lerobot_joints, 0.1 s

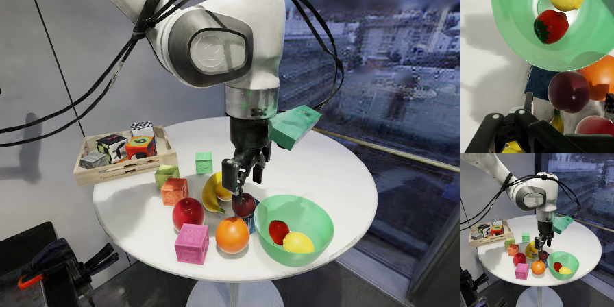R joints -12 13 -7 -124 3 137 -120, 529 -184 112, -1 -1 -100, -98 -18 1, 78. Camera 253 -419 400, 60 63 -48, 72 -69 -1
{"j1.pos": -11.9, "j2.pos": 13.1, "j3.pos": -7.0, "j4.pos": -124.0, "j5.pos": 3.2, "j6.pos": 136.5, "j7.pos": -120.4, "grip.pos": 88}

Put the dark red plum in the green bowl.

{"j1.pos": -11.8, "j2.pos": 13.2, "j3.pos": -7.0, "j4.pos": -125.0, "j5.pos": 3.2, "j6.pos": 137.6, "j7.pos": -120.2, "grip.pos": 87}
